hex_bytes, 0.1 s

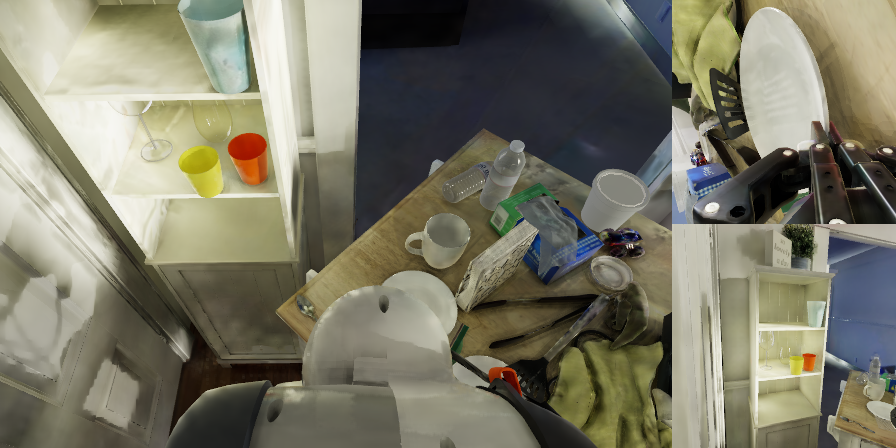R 203 826 195, 85 50 14, -50 86 -7, 5. Camera 922, 0 81 59, 100 0 0

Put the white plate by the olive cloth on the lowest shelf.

7FE7FD7FD800800800FFC
